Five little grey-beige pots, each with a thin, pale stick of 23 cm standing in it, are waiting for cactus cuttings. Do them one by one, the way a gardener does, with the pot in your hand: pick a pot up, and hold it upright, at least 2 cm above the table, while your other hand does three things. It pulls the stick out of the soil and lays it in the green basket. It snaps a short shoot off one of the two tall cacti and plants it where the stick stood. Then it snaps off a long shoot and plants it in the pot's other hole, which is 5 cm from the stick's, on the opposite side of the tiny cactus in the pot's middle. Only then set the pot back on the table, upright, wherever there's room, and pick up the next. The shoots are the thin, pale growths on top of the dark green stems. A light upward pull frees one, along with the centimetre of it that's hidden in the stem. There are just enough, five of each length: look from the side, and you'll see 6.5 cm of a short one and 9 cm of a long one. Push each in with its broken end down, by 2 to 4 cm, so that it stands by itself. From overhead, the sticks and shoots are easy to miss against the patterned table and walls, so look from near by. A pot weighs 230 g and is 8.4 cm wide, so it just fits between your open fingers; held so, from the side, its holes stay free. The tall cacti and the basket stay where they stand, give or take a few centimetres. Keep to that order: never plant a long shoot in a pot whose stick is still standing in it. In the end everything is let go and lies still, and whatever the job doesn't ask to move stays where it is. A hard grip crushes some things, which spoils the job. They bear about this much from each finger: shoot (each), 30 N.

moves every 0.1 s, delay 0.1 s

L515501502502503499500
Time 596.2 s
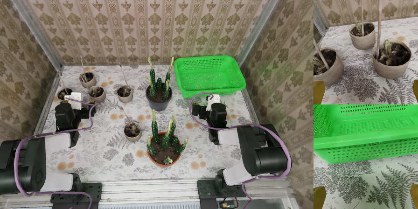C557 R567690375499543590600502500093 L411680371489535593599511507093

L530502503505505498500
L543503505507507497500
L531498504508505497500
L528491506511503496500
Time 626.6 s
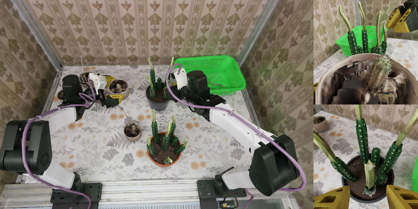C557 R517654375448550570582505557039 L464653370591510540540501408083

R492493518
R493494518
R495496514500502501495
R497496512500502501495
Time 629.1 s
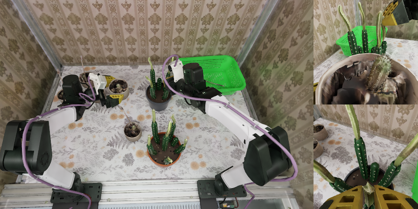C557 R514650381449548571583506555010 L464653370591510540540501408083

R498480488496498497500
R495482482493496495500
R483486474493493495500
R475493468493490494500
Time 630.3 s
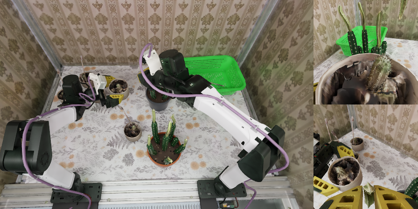C557 R485626368431543559567505574010 L464653370591510540540501408083

R472505498500496494500
R478506498500497494500
R483508498500498494500
R488509498500498494500
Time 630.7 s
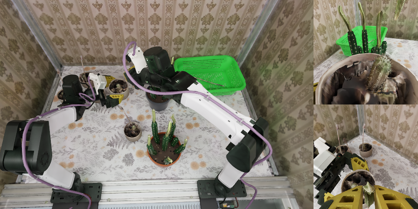C557 R473624368428541556563504578010 L464653370591510540540501408083

R492514498500499494500
R496517498500499493500
R497518499500499494500
R497517499500499494500
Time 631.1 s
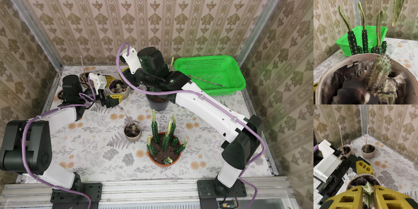C557 R469625367427541555561504579010 L464653370591510540540501408083

R496517500501499495500
R496516500501499495500
R496515500502500496500
R499514500501500496500
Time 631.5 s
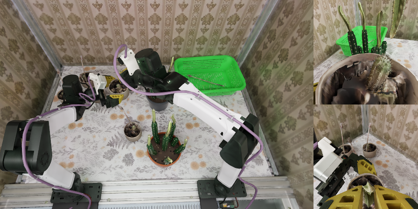C557 R468627367427542554561503580010 L464653370591510540540501408083

R500514500501500495500
R502516500500500495500
R502516499500500495500
R502516499500500495500
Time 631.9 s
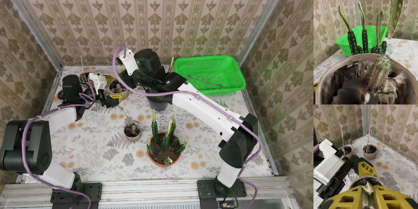C557 R467626368426540554560503580010 L464653370591510540540501408083

R503516499500500494500
R503516499500500495500
R502512499499500496500
R502508499
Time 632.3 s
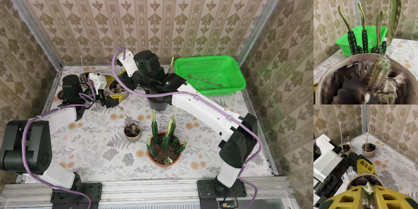C557 R467628368427542555560501580010 L464653370591510540540501408083

R501502499
R501502499
R501502499
R501501499
R501502499
R501501499
R501502499
R501501499
hold
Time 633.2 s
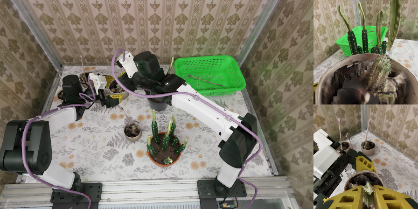C557 R467630368428543555560500580010 L464653370591510540540501408083

hold
hold
hold
hold
